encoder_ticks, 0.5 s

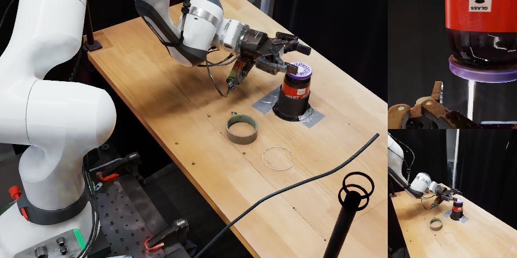R joints 56 55 -31 -96 -71 107 143, 675 101 161, 52 -85 -2, 85 52 -1, 87. Camera -93 -676 973, 35 61 -71, 87 -49 1
2685,2679,1698,958,1235,3265,3671,87

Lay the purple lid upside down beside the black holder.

2686,2674,1697,955,1246,3267,3664,88
